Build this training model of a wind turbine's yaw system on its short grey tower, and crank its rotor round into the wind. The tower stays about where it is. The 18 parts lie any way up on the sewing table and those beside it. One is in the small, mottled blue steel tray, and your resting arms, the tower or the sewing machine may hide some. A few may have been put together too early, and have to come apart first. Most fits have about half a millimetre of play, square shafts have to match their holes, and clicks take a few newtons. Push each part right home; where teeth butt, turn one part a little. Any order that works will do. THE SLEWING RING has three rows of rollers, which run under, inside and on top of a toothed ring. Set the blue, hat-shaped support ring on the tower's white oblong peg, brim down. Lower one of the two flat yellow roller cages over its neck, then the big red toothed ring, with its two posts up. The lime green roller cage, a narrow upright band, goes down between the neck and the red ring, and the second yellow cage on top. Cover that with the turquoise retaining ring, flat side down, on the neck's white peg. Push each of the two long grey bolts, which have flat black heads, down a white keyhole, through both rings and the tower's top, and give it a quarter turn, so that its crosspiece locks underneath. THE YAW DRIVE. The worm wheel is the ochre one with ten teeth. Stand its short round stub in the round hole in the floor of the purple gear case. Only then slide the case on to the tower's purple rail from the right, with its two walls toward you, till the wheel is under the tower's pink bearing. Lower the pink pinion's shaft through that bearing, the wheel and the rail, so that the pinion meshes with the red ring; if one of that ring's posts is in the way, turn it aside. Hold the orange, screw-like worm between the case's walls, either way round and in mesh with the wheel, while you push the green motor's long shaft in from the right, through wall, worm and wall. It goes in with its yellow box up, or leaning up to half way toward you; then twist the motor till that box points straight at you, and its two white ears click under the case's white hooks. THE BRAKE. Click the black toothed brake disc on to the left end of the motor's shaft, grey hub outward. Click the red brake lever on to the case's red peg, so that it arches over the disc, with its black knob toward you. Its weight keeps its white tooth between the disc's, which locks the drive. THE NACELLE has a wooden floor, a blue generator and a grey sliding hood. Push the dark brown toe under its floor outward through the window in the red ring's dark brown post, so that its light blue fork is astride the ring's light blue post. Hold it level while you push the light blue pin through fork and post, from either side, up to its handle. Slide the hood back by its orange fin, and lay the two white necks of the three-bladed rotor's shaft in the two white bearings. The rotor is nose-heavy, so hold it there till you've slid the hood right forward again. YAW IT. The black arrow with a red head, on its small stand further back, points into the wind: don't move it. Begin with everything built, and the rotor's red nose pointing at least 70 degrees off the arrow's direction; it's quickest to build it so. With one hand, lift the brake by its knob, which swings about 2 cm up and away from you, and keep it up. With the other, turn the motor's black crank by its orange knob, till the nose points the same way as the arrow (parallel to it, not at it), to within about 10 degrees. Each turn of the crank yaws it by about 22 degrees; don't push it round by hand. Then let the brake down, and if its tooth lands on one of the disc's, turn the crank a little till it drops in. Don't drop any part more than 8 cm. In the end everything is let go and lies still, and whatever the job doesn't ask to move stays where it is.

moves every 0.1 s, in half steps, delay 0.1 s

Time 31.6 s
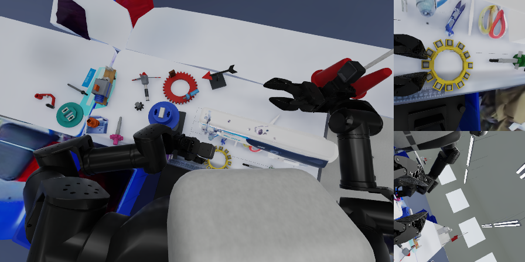C578 R547627309403475501491538592053e604631225 L508710267548586484469500405021e402634252

L501498502500500500490
L502498501500500500489
L502498501500500500490
hold
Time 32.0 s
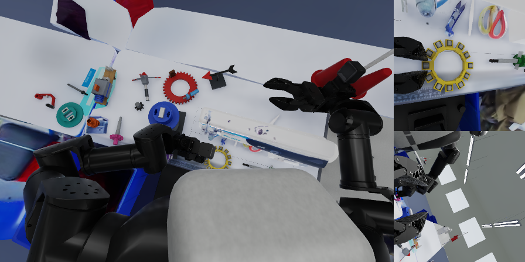C578 R547627309403475501491538592053e604631225 L508710267548586484469500405019e402634253

hold
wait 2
L498496501500504500490e498494507
L492480500499514498490e488478524
L478460502499528498490e474452544
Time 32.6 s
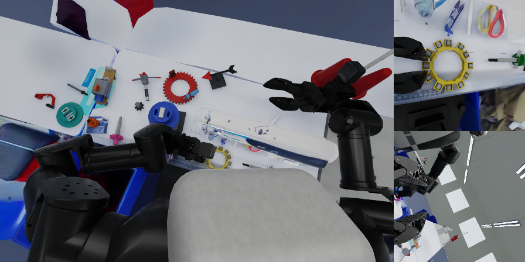C578 R547627309403475501491538592053e604631225 L508709267548586482467499406019e401632254

L460440504498536499490e463428557
L441426505496540499490e455408557
L425416505496542501490e449392549
L412408503495540503490e449384532
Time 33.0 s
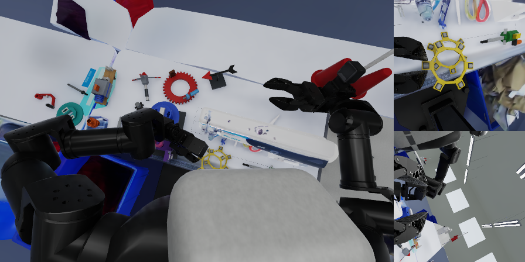C578 R547627309403475501491538592053e604631225 L499696265542584466443496418019e394618263

L409402499495534503490e449386511
L415404500494526502490e452398492
L429414496494520500490e459416480
L447432495498514499490e469438477
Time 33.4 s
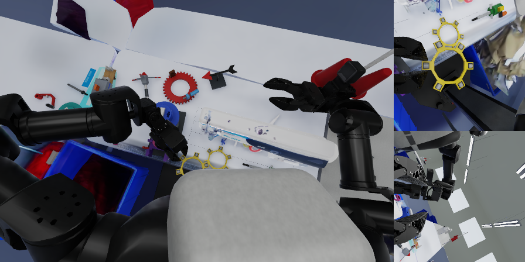C578 R547627309403475501491538592053e604631225 L482677263532582453425491434019e385598266

L470458496499508498490e481462482
L487482497e492484492
L496496499
hold
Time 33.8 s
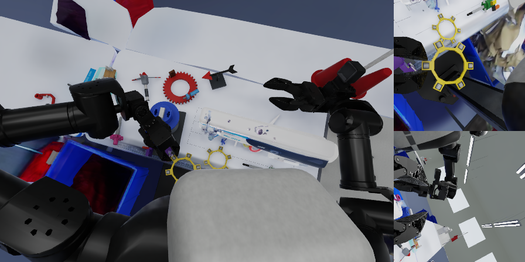C578 R547627309403475501491538592053e604631225 L477670263530581450422491438019e381591263

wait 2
L501498504e503502503
L500496516498504499490e507502511
L500490537497508497490e511504520
L497486559497510497490e518502528
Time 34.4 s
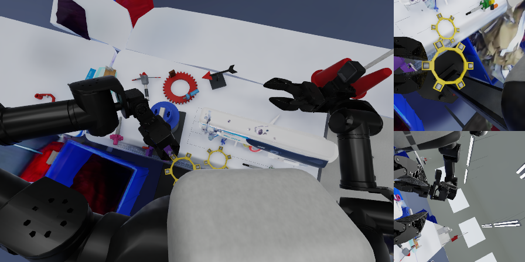C578 R547627309403475501491538592053e604631225 L476669264530580448420491440019e382591265

L493478576497512495490e522498536
L489470592498514494490e528492542
L483462606503514495490e531484546
L476452614507516496490e533476547
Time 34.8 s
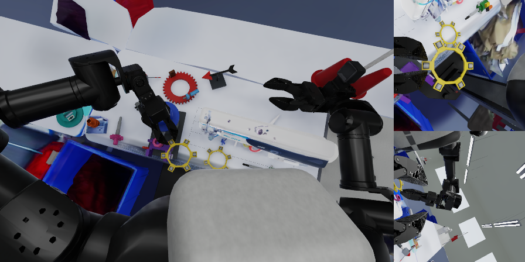C578 R547627309403475501491538592053e604631225 L474663279527578443414492449019e386590272

L470444620510516497490e535468547
L465438619512516499490e535464545
L462434614515514500490e533460537
L463434603517512502490e529458530
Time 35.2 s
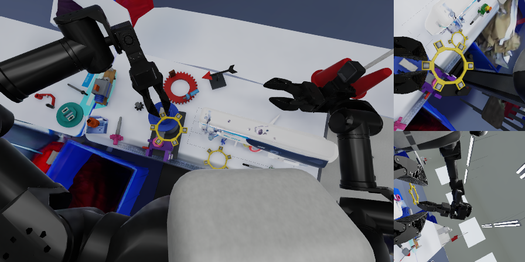C578 R547627309403475501491538592053e604631225 L468652301521580445408497461019e393584280

L465440588517510502490e523460523
L472452565513506501490e519468516
L482472540509504502490e511480510
L492490517e505492503
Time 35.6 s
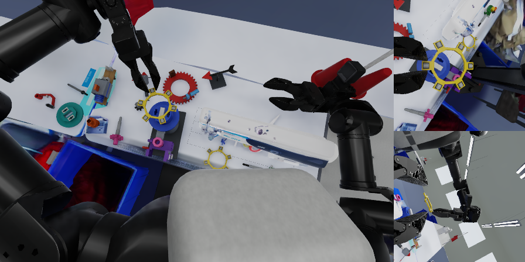C578 R547627309403475501491538592053e604631225 L461641316517586451406500467019e397577284

L499498504
hold
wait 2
L502542506e505512505
L501620504e518538514
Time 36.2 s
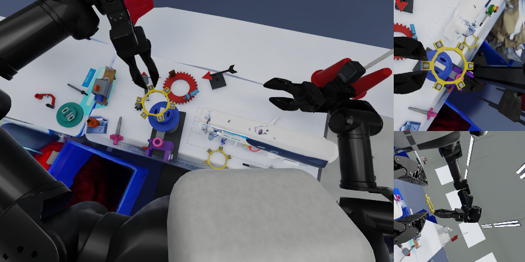C578 R547627309403475501491538592053e604631225 L461641317516587453405500468019e398577285

L496644493e521546515
L492584486494498502490e510528508
L499520496
hold
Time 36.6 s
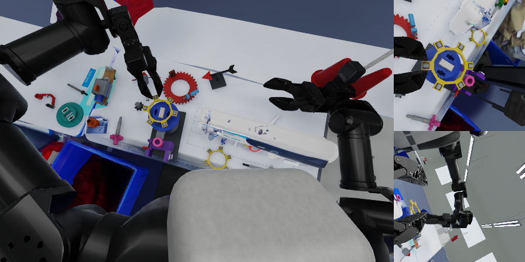C578 R547627309403475501491538592053e604631225 L460660317516586452405500467019e401583287

hold
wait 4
L500512500
L500522500
L498522499
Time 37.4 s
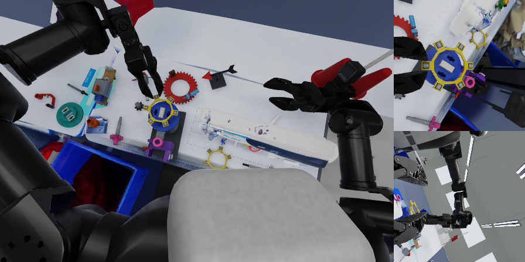C578 R547627309403475501491538592053e604631225 L461661317517586452406501467019e401583287

L498520499
L498520499
L498514499
L498510499e508492506
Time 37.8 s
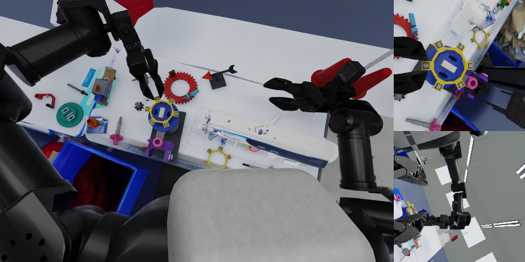C578 R547627309403475501491538592053e604631225 L461665317517586452406501467019e402584288

L498510499e508492506
L496510499
L498510499
L498508501
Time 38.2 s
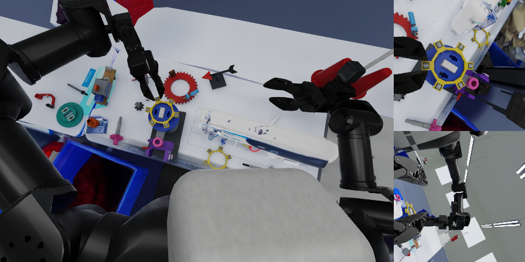C578 R547627309403475501491538592053e604631225 L461666317517586452406501467019e403583288

L498510499
L498510499
L497510497
L498508499
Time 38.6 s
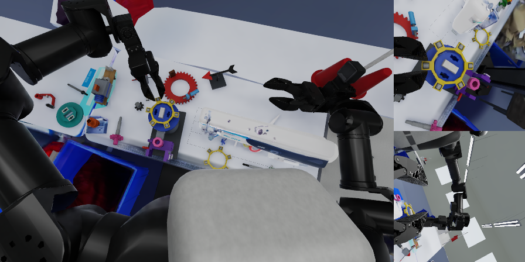C578 R547627309403475501491538592053e604631225 L461667317517586452406501467019e403584289

L498504499
L498504499
L498504499
L498504499
hold
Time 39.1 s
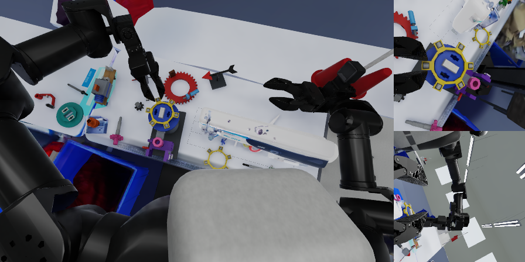C578 R547627309403475501491538592053e604631225 L461668317517586452406500467019e403584289

hold
hold
L500512500
L500522500
L500526500
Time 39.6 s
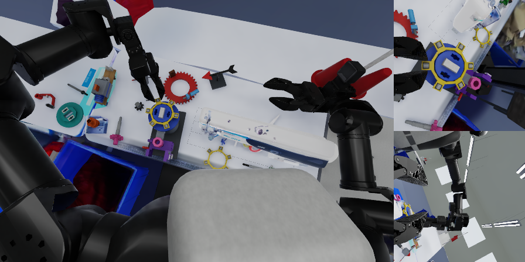C578 R547627309403475501491538592053e604631225 L461670317517586452406500467019e403585289

L500518500
L500514500
L500512500
L500512500
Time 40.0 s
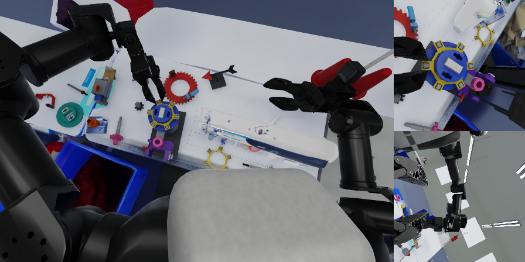C578 R547627309403475501491538592053e604631225 L461673317517586452406500467019e405586290

L500510500
L500506500
L500506500
L500508500
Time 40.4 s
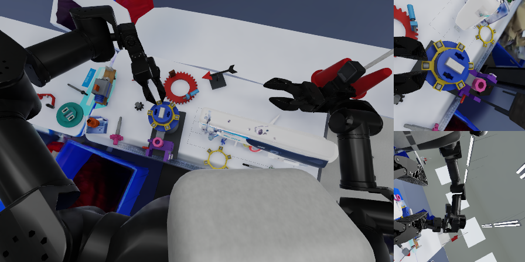C578 R547627309403475501491538592053e604631225 L461675317517586452406500467019e405587290

L500508500
hold
hold
hold
